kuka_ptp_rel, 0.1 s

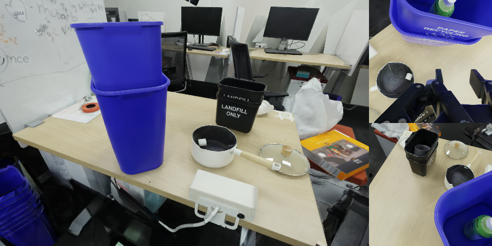R joints -2 15 9 -79 13 111 101, 703 134 498, 27 29 -92, 96 -18 23, 43. Camera 260 508 465, 66 -54 -53, -62 -78 2

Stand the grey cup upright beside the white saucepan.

PTP_REL {A1 -1.82, A2 -1.17, A3 -0.77, A4 -3.25, A5 1.46, A6 1.90, A7 -7.06}
